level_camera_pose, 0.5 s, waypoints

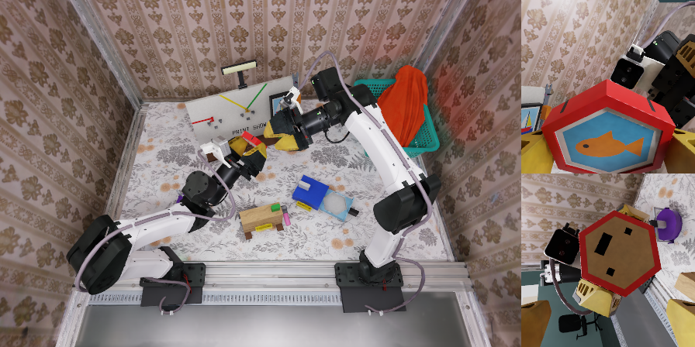R 19 596 436, -90 38 -21, 32 91 25, 86. L -36 624 448, 63 -29 72, 57 -46 -68, 72. Camera 949, -2 87 49, 100 3 0
R505649359410538479532591525086 L491656362563471572557454432072

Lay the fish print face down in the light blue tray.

R502648359409537482531590530088 L493653356570464562546456423061
